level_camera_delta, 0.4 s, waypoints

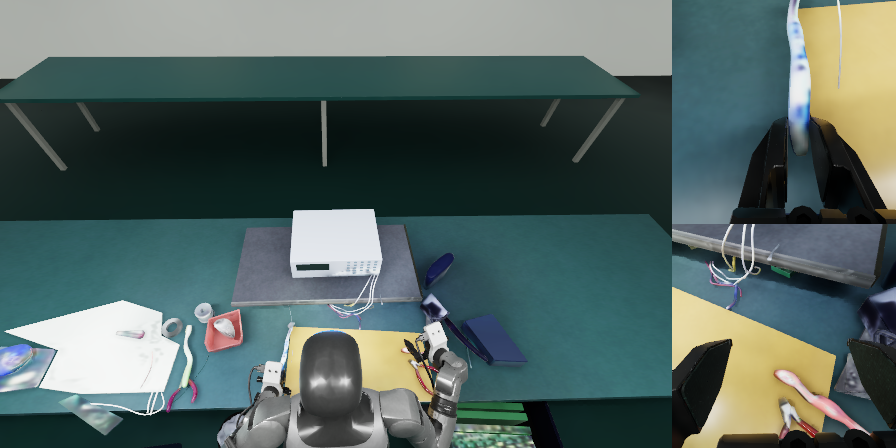R 270 956 370, -36 56 74, 91 6 41, 82. L -169 1077 302, 10 62 78, 99 0 -13, 14. Camera 1111, 1 75 66, 100 -1 0

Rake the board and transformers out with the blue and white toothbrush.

L549495532502506498486
